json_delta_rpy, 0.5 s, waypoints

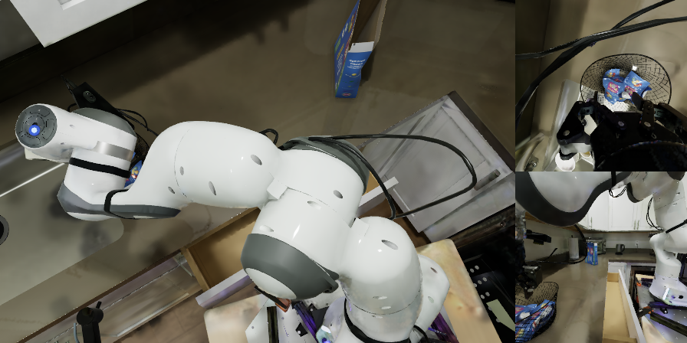R 520 462 119, 28 -3 -96, -81 -54 -22, 78. Camera 33 228 1068, 34 -10 -94, -28 -96 0

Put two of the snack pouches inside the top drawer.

{"arm": {"position": {"x": 6.0, "y": -0.5, "z": -51.5}, "rotation": {"roll": -0.4, "pitch": 1.2, "yaw": 0.7}, "grip": 0.88}}
